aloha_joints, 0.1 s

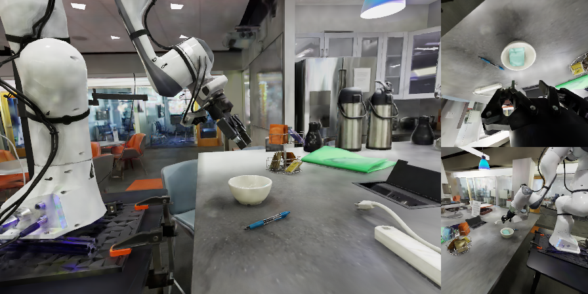R joints 32 -8 -17 -155 -84 155 119, 455 100 174, 53 -25 -81, 47 88 3, 68. Camera 282 -565 276, 14 98 -16, 99 -15 -4
[0.559, -0.132, -0.292, -2.698, -1.465, 2.711, 2.081, 0.77]

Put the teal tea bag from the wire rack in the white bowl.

[0.568, -0.192, -0.282, -2.741, -1.395, 2.663, 2.009, 0.77]
